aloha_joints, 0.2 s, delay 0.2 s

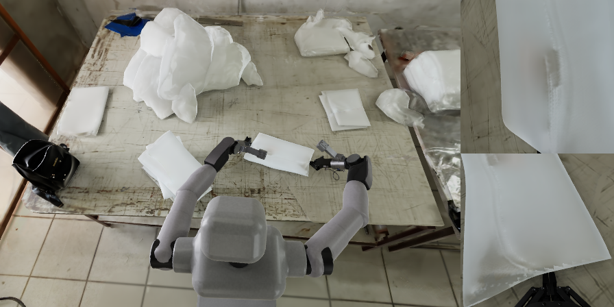R joints 57 46 -73 -25 41 -3 66, 545 -391 23, 36 56 -75, 79 -60 -7, 0. L joints -58 -2 64 -30 30 -1 -34, 659 -59 25, 54 -41 -74, -71 26 -66, 0. Camera -103 11 1253, 49 3 -87, 4 -100 -1
[-1.012, -0.043, 1.113, -0.516, 0.522, -0.015, -0.587, 0.00, 0.999, 0.800, -1.267, -0.441, 0.719, -0.057, 1.158, 0.00]

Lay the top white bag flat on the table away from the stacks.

[-1.037, 0.007, 1.098, -0.556, 0.501, -0.031, -0.641, 0.00, 1.025, 0.851, -1.267, -0.470, 0.717, -0.063, 1.204, 0.00]
